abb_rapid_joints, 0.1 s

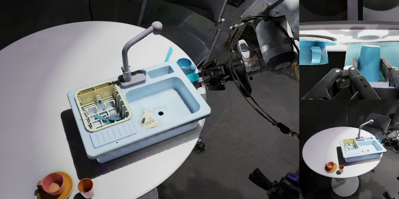R joints -28 48 -14 -104 93 102 -147, 610 -230 48, 66 65 -37, -69 72 3, 38. Camera 262 414 772, 43 -49 -76, -75 -66 0
MoveAbsJ [-28.3,48.2,-13.7,-104.5,92.8,102.0,-147.0], vmax, fine, tool0;
g_MoveTo 38.3;

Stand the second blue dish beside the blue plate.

MoveAbsJ [-28.6,50.4,-13.3,-102.0,93.7,102.3,-148.4], vmax, fine, tool0;
g_MoveTo 0.2;
